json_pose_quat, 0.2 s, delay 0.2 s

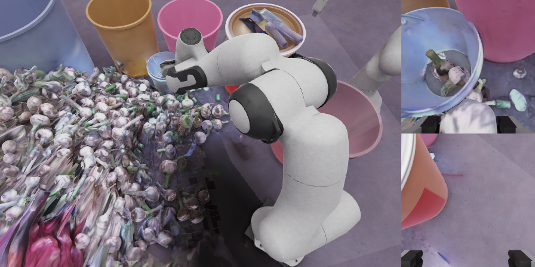R 337 -376 357, 11 -2 -99, 4 -100 3, 78. L 665 111 166, 32 -12 -94, -58 -81 -9, 50. Camera 189 563 900, 28 -33 -90, -77 -63 -1
{"right": {"position": [0.337, -0.376, 0.357], "rotation": [0.013, 0.998, 0.021, 0.055], "gripper": 0.078}, "left": {"position": [0.665, 0.111, 0.166], "rotation": [0.008, 0.936, -0.306, 0.173], "gripper": 0.050}}

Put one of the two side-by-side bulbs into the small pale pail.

{"left": {"position": [0.721, 0.128, 0.196], "rotation": [-0.025, 0.781, -0.617, 0.090], "gripper": 0.026}}
